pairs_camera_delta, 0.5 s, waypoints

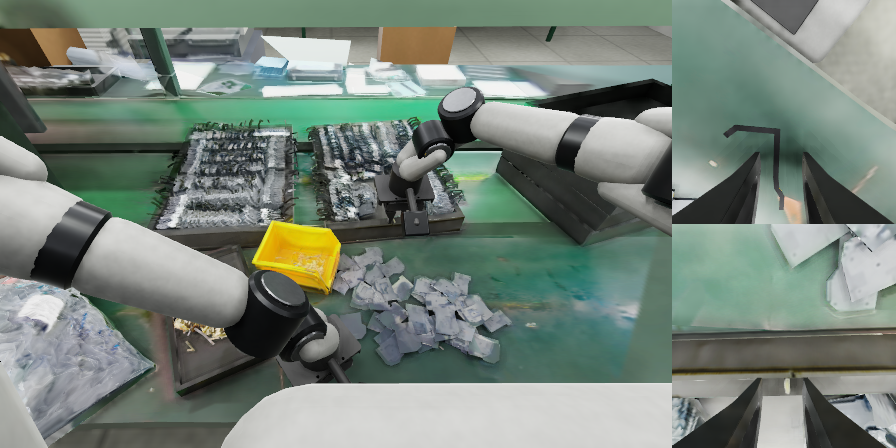R 123 -14 678, -2 61 79, -100 5 -7, 25. L -25 232 509, -1 70 71, -81 41 -42, 26. Base. Camera 535, 0 -70 -72

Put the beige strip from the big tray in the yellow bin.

R: position x=-2 y=-2 z=+2 rotation rx=+0.3 ry=-0.2 rz=+0.1 grip=+1 | L: position x=+2 y=-1 z=+0 rotation rx=+0.6 ry=+0.3 rz=-0.6 grip=+1 | base forward=+0 left=+0 turn_left=+0.0
